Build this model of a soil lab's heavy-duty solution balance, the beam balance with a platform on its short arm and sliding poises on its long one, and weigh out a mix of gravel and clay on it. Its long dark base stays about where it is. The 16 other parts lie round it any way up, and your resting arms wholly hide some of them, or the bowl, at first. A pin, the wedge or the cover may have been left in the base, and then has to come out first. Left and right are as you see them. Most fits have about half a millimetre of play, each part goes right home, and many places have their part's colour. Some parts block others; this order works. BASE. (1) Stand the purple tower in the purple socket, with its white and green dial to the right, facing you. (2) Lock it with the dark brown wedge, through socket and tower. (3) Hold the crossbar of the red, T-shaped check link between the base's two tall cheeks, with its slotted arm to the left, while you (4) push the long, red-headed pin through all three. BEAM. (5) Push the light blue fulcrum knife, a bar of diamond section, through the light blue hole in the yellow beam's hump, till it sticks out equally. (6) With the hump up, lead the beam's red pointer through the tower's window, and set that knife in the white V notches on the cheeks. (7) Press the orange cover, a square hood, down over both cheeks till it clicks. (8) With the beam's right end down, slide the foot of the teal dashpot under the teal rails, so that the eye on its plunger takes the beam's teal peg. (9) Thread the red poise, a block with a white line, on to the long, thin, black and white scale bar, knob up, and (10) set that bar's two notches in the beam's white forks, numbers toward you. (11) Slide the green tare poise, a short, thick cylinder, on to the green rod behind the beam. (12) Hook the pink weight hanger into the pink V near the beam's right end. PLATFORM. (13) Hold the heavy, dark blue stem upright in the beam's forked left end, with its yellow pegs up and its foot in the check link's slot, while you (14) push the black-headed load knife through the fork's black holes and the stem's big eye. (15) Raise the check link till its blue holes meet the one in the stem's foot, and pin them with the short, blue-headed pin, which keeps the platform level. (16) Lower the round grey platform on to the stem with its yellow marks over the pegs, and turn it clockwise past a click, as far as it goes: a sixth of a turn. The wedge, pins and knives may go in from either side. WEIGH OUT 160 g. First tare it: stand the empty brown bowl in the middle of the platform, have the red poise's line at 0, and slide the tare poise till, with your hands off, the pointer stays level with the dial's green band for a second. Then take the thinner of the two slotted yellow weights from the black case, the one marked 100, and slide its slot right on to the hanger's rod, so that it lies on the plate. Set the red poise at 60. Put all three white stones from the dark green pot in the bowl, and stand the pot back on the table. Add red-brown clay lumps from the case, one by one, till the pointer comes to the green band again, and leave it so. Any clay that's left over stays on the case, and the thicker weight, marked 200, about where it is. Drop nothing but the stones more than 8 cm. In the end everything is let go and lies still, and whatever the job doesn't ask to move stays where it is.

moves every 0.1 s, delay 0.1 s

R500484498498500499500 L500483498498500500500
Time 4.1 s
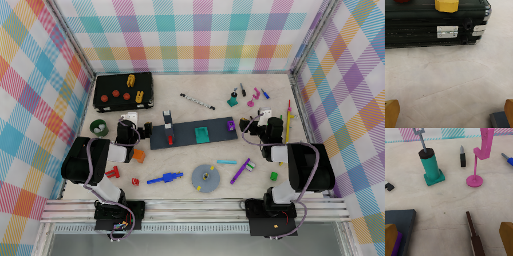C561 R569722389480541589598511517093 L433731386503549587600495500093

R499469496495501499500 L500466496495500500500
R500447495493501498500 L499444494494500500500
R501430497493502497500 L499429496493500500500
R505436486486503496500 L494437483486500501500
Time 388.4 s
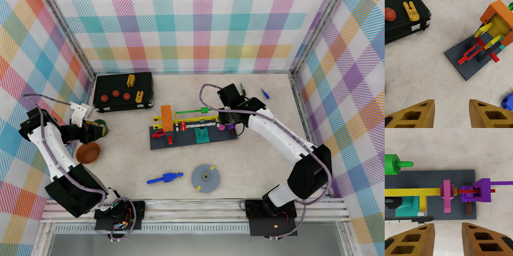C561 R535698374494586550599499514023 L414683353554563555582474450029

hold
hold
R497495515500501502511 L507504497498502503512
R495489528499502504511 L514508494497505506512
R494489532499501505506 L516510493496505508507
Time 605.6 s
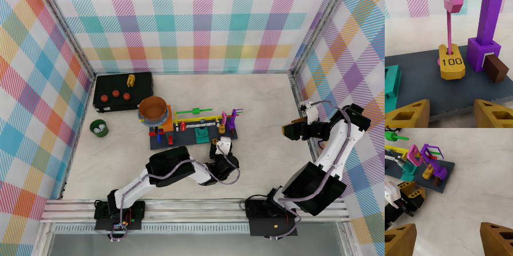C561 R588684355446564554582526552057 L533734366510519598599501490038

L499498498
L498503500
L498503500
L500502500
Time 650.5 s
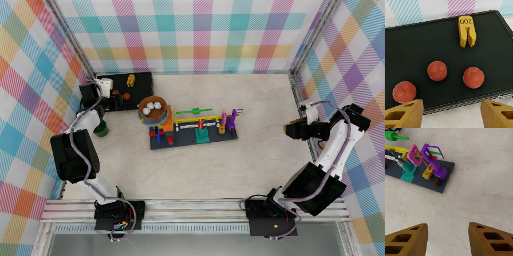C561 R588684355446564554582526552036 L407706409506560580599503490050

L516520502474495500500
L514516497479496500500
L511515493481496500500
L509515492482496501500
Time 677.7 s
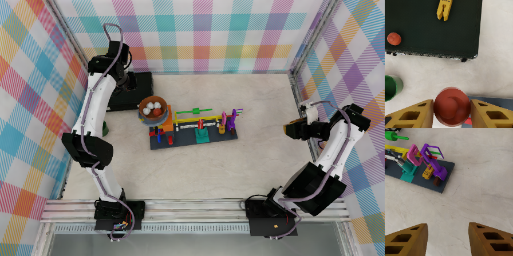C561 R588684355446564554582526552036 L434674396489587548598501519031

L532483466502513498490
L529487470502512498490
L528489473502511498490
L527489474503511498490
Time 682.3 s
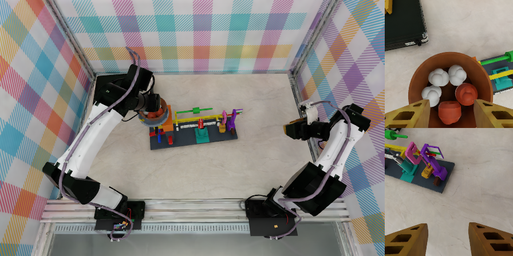C561 R588684355446564554582526552036 L460666372510580559599496489038

L496498493489500506500
L495513491488500506500
L495525490487500506500
L497523493488500506500
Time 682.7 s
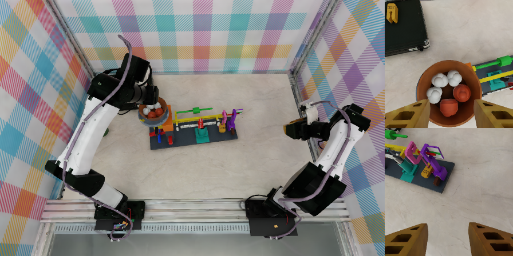C561 R588684355446564554582526552036 L460658371510580559599496489038

L498521496490500505500
L499520497491500504500
L499516498493500503500
L499510498495500502500
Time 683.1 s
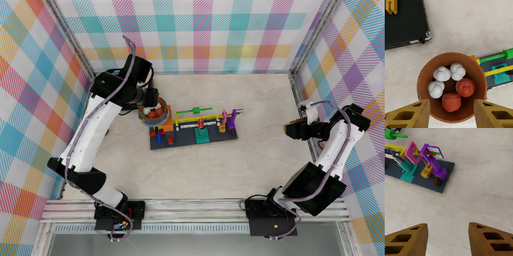C561 R588684355446564554582526552036 L460661371507584554599499489038

L499507498497500501500
L500504499
hold
hold
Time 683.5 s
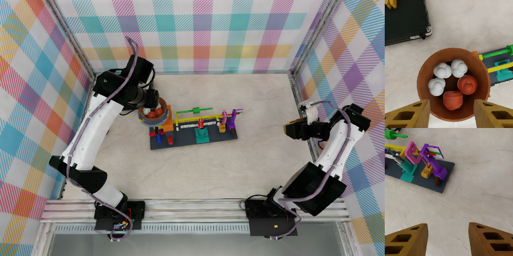C561 R588684355446564554582526552036 L459663370506585552599500489038

hold
hold
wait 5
L488505496502503497500
L475511492503506494500
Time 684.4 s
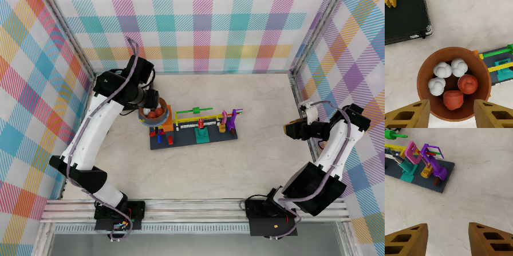C561 R588684355446564554582526552036 L459665370505586550599500489038

L473506492505507493500
L473493494512510490500
L477491496515514488500
L474499494514515488500
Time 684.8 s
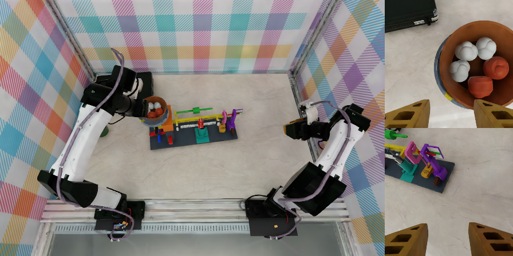C561 R588684355446564554582526552036 L446672364512587548599494487038

L473500495515517489500
L476499496516519489500
L477498496516520489500
L478498495516521489500
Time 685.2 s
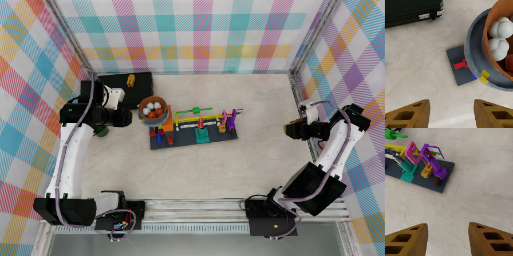C561 R588684355446564554582526552036 L434678360522583551597485482038

L479499494517522490500
L481499493517522491500
L491494495515519493500
L496494495513518494500
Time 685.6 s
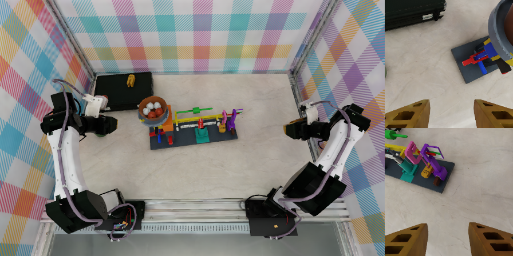C561 R588684355446564554582526552036 L422681357534576555593478472038

L498499493510516493500
L494502492507513493500
L496502491506512493500
L500500493506511494500
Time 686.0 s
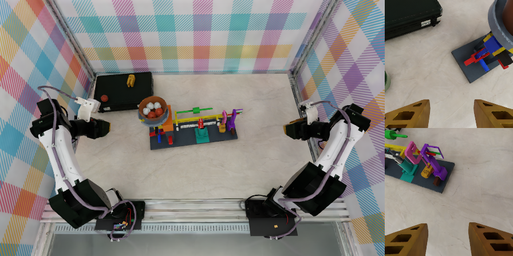C561 R588684355446564554582526552036 L417682356542571557589478461038

L502497493506509494500
L503496494505508494500
L502497494504507494500
L501497494504506494500
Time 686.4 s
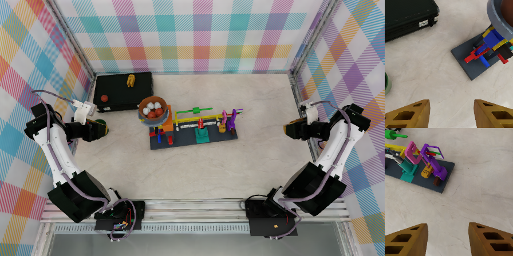C561 R588684355446564554582526552036 L414684355547568556586477455038

L500496495504505494500
L503494496504505494500
L506493497503504495500
L507491498503503495500
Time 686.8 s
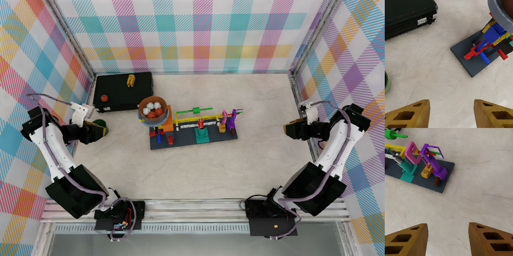C561 R588684355446564554582526552036 L412686354550567554584476452038

L507490498503502496500
L507490499503502496500
L506490499503502496500
L505491499503501496500
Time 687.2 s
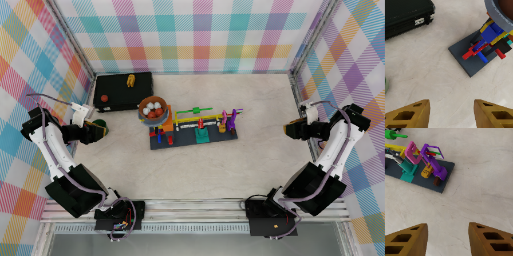C561 R588684355446564554582526552036 L413685353552566554584475451038

L503492500502501497500
L501495500
L500497501
hold
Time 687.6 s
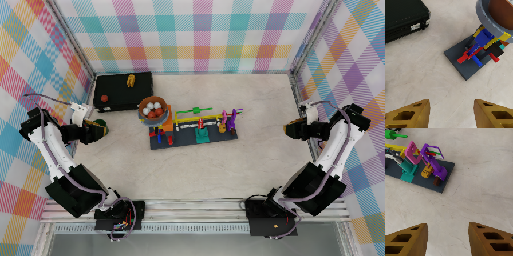C561 R588684355446564554582526552036 L414683353554563555582474450038

hold
hold
hold
hold
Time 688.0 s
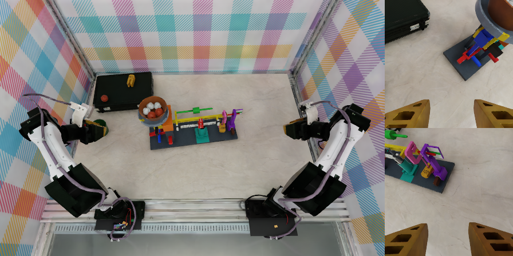C561 R588684355446564554582526552036 L414683353555563555582473449038

hold
hold
hold
hold
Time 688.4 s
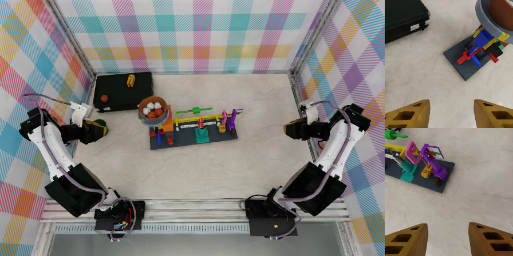C561 R588684355446564554582526552036 L414683353555563555582473449038

hold
hold
hold
hold
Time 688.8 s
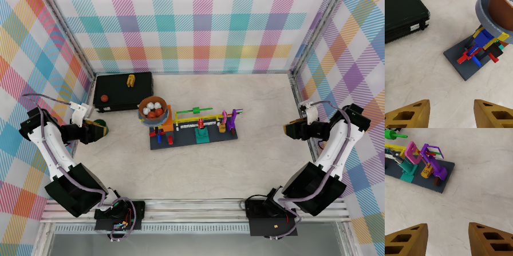C561 R588684355446564554582526552036 L414683353555563555582473449038

hold
hold
hold
hold
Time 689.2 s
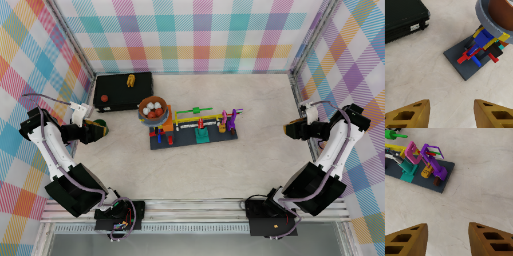C561 R588684355446564554582526552036 L414683353555563555582473449038

done
